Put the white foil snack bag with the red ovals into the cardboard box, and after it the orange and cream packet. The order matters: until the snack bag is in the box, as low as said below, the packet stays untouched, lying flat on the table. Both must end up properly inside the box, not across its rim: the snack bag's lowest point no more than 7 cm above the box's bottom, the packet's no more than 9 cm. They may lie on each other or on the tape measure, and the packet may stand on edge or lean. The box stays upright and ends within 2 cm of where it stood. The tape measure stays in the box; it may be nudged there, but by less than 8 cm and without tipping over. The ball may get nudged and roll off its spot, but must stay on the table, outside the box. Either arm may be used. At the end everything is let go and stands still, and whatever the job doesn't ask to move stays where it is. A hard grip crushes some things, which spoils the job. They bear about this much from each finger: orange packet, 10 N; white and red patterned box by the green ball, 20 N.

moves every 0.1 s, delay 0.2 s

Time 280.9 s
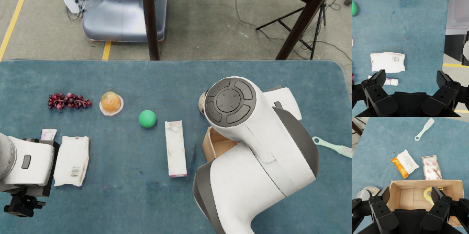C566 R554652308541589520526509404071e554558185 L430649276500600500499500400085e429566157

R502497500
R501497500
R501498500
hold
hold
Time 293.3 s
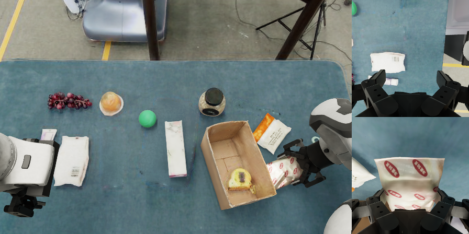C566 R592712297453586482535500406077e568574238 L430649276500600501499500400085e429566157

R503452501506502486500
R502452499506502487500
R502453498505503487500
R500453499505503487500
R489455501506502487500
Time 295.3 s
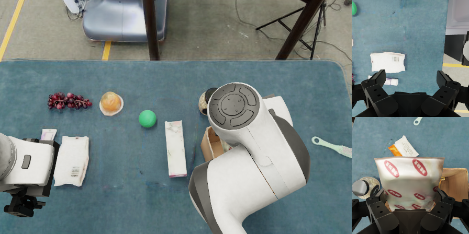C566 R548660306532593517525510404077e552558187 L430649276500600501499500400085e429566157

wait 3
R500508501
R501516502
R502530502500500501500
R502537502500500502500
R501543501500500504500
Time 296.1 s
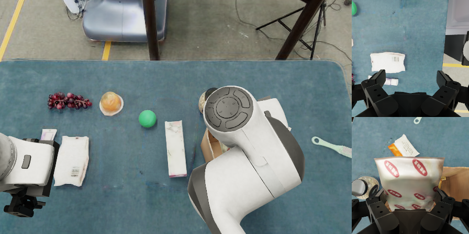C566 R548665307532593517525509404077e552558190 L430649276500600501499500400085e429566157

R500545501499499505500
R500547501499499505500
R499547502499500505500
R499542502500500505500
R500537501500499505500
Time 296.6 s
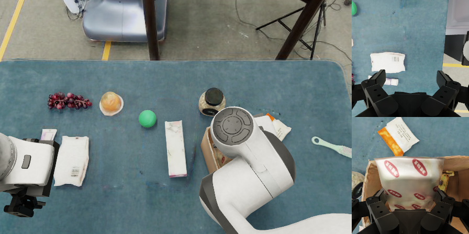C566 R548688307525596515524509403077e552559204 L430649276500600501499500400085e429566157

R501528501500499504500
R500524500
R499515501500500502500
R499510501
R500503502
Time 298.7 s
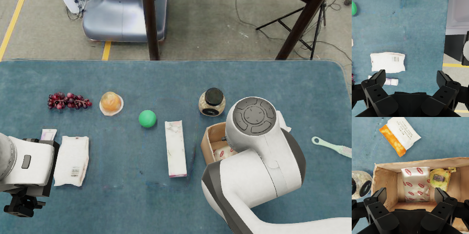C566 R550680310516598514519511402077e553558202 L430649276500600501499500400085e429566157

R533501550499519510495
R532503550499520509500
R528518544499520509500
R525532541499519509500
R517550529499519510500
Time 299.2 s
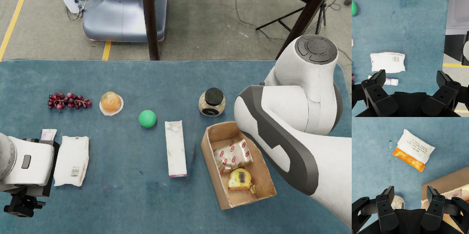C566 R568676334504599510481510402056e557563221 L430649276500600501499500400085e429566157

R512554522500519510500
R505551511500517509500
R501547507501516507500
R499537503500513506500
R498530503500510505500
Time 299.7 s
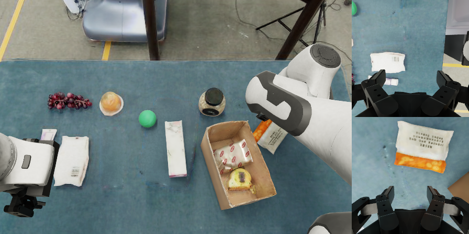C566 R576702346491599509448503415056e563576242 L430649276500600501499500400085e429566157

R499518502500507504500
R500511502501505502500
R499504501
R498501500
hold
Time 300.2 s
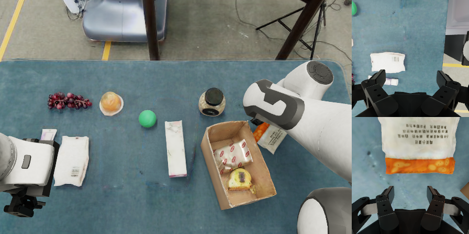C566 R576715346487599511436500423056e565582248 L430649276500600501499500400085e429566157

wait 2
R498504499
R498508499500499501500
R498513497
R499516496
R500515495
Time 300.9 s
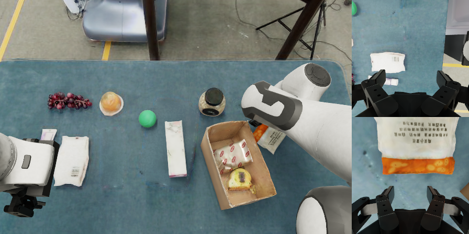C566 R575717346486598510436499423056e565583249 L430649276500600501499500400085e429566157

R501513494
R505507495
R508504494
R510501495500503500500
R511500494500505500500
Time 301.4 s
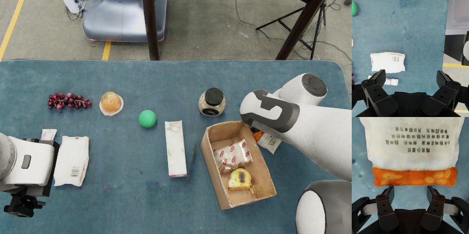C566 R576723343486598511436499423056e566585251 L430649276500600501499500400085e429566157

R514499492500508500500 L510501502500499500460
R516499490500510500500 L520503504500499499460
R519500487500511500500 L538506507500498499460
R519500486500512500500 L546507510500497499460
R519500485500512500500 L555508512500497499460
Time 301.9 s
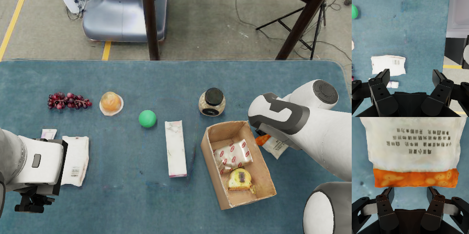C566 R584723339488598512426499432056e568584249 L436650277500600501500501400067e429566159

R518499485500512500500 L558508513500496498460
R515499485500512500500 L560509513500496498460
R515499484500511500500 L560508512500496498468
R512500486500509500500 L560508512500496498478
R510499488500508500500 L559508513500496498487
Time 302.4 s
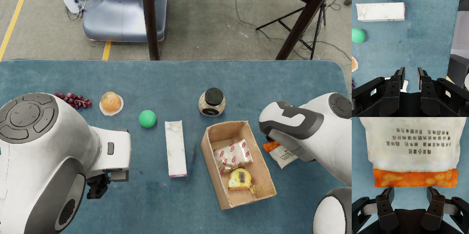C566 R593723331491598515413499451056e569581247 L465654283503600501506501400018e431561171

R507499491500506500500 L559509513500496499500
R505499493500505500500 L560509513500496499500
R502498497 L560508513500497499500
R500497500 L559508513501497499500
R498489503 L559508514501496499499
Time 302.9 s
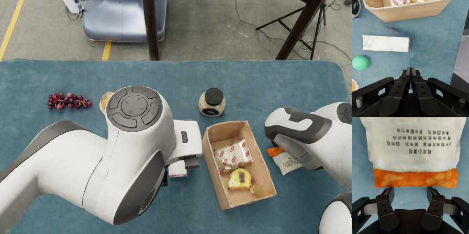C566 R598723326492598516408499462056e569579244 L497659289506600502513501401001e437558189

R498482505 L559509513500496498499
R500472503496500505500 L559509514500496499499
R503469499492499511500 L559509514500496499499
R514473495489498517500 L560508513501496499499
R521479493488497520500 L560508513500496499499
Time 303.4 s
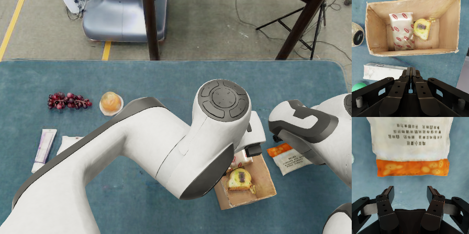C566 R596715327488598513408493462056e569577242 L528664295509600503520501402001e445561211

R525490492487497521500 L558509514500496499499
R525494495487498520500 L559510514500497499499
R526498495487498520500 L557516514501497499499
R526498494488497520500 L555521513501496500499
R526501494489498519500 L549533512500496500499
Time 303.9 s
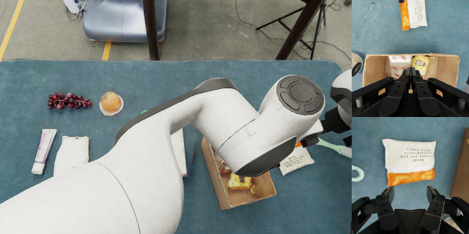C566 R607707322454588490418453466056e582584244 L559669301512599504526501403001e458573233

R522503496490498517500 L544539512500496499499
R514506498492498513500 L533548510501496499499
R510507500493498510500 L526553509501496499499
R504505501495499507500 L516552505501496499499
R502503502497499505500 L509548505501497498499
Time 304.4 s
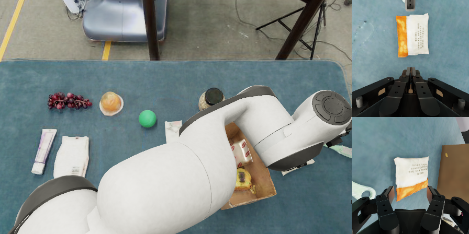C566 R618709318431567474438426474056e598608252 L582690305513599505533500406001e474592245

L502537503
L501530501501498499499
L501519501
L501512501
L500504501
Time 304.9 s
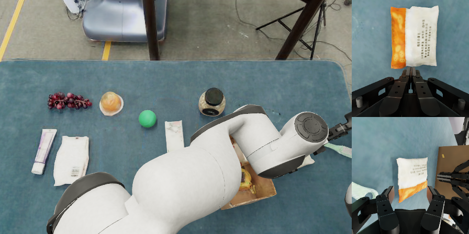C566 R619711319427562471442422476056e602617254 L585710306515599506537500407001e480604248

hold
hold
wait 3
R501500497 L502505498
R501500495500501500500 L505508496
R500502495 L505512497
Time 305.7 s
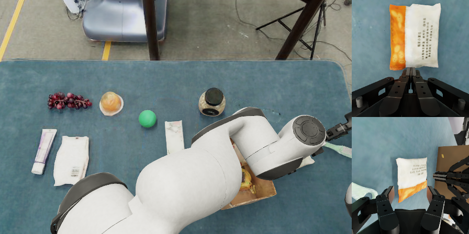C566 R619710319427562471443422476056e602617254 L585713306515599507537501407001e481606248

R498505498 L503512501
R496506499 L501509503
R495506499 L501506502
R494505497 L501504500
R492504497 L501504500
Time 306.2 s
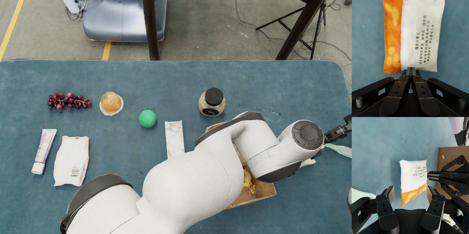C566 R618712317427562471442421477056e601615253 L587718305515599507538501407001e483609248

R486504495 L501504500
R482505494 L501503500
R479503492
R479501492
R480499492
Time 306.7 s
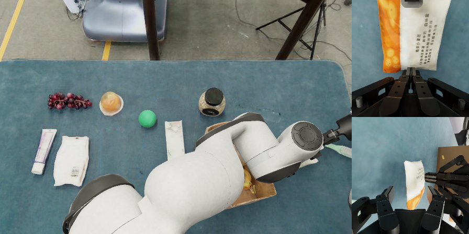C566 R613714315427562471443421477056e599611253 L587720305515599507538501407001e483610249

R481498492
R488499495
R490498496 L499499500
R491497497 L499498500
R491498496 L499497500
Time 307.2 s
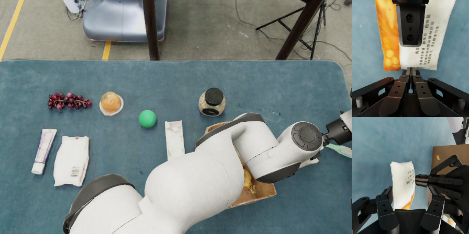C566 R603713311427562471442422477056e595601251 L587720305515599507537501407001e484610249

R496498499500500499464 L497495499
R499499500500500500464 L495493498
R500499500500500500468 L495494498
R500499500500500500477 L496494498
R500499500500500500487 L496495498
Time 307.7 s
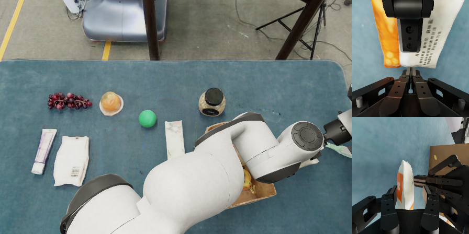C566 R600712310427562471442422477043e593599251 L586719305515599507537501407001e483609248

R500499500 L495493497
L496494498
L498497498
hold
hold
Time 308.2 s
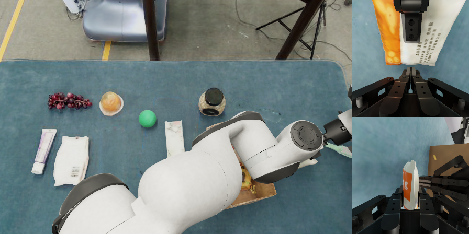C566 R600711310427562471442422477020e593599251 L585716305515599508537501407001e481605248

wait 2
L499489499
L499479499
L497462499
L495454498499500502499
R500490500 L486447497
R500480500 L479446496499501502499
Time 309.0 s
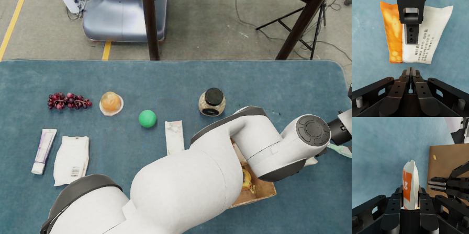C566 R600711310427562471442422477020e593598250 L584705304515599507538501407001e479599246

R501463499505494497500 L466451493
R500456498509488493500 L458457491498500502499
R496448496511482489500 L450468488
R492446495512480489500 L447474488499500502499
R486449490513479489500 L443483488
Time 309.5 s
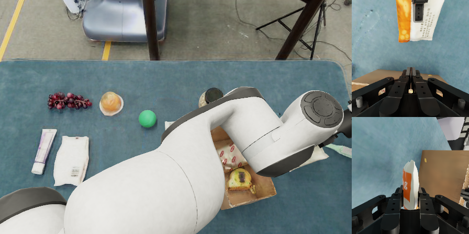C566 R601694310435569469441428463020e587588244 L569679302512599506537501407001e466580237

R481452486514480489500 L442487488499500501499
R471459481514480488500 L441490487
R464464479514479488500 L441490487499500501499
R457475476514479488500 L442489487
R455482474514480488500 L442489488500501501499
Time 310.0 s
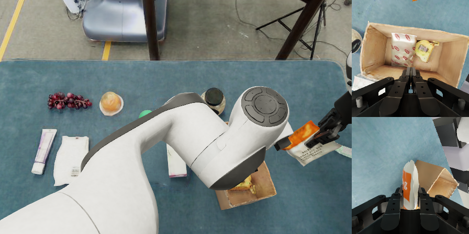C566 R590667305464588469452454426020e569566223 L539671297509599504538500407001e450565221

R453489473514480488500 L442490488500501501499
R452492473514480488500 L442490487499500501499
R456495476513482489500 L442490487499500501540
R461497478512483490500 L441489488499500501540
R471498484509487492500 L442491488499500501540
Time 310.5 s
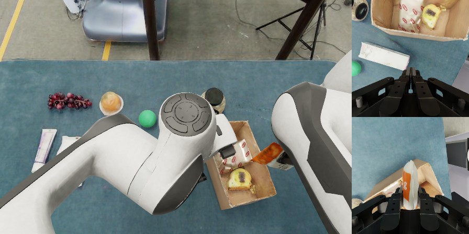C566 R565658293492599485479483404020e552558190 L508665291507600504537501407003e439558199

R476498487507490494500 L442492488499500501540
R485498492505493496500 L447496489499500501540
R491499495504495497500 L452498490500501501540
R498501498502498498500 L464504492500501501540
L471508494500500501534
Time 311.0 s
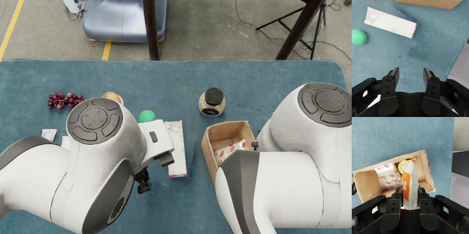C566 R551656285505600498498498400020e547560171 L478661285505600503538500407046e432559180

R501500501 L485510497499500501525
R501500501 L495510500500500501516
L501505501500501501507
L501502501
hold
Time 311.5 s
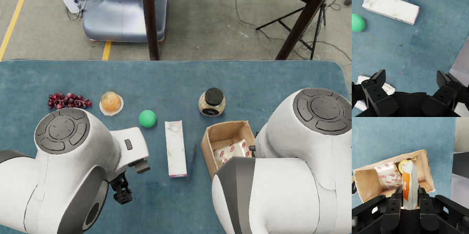C566 R550656285505600500499500400020e547561169 L468665283504600502537500407085e430559176

hold
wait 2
R500508500500498500500
R500516500500495500500
R500530500500492500500
R500536500500490500500
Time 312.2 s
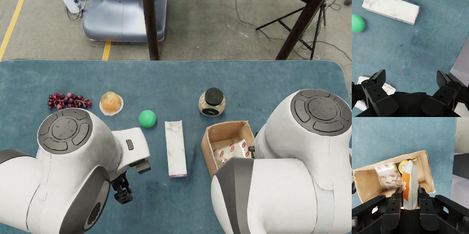C566 R551658285506600500501500400020e547560170 L468666283503600502537501407085e431559177

R500543500500488500500
R500545500500486501500
R500543501500489501500
R500538501500493500500
R500529501501497500500
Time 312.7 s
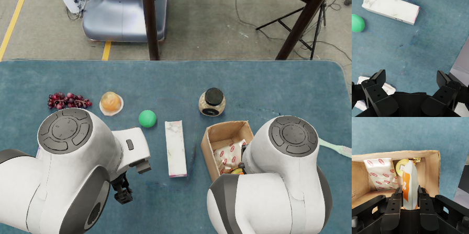C566 R550676285506600500520499402020e549559179 L469665283503600502537501407085e431559177

R499524501
R500515500
R500510501
R501503501
hold
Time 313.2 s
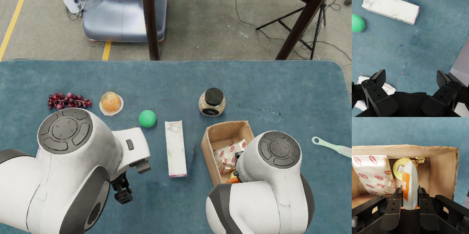C566 R550692285506600501526500403020e550557191 L469665283503600502537501407085e431559177

hold
hold
R500499500500500500510
R500499500500500500510
R500497499500500500507
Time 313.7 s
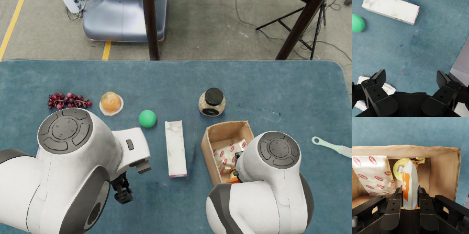C566 R550693285506600501526500403022e550557192 L469665283503600502537501407085e431559177

R500495497
R501491493
R502488490
R503482487
R502477487
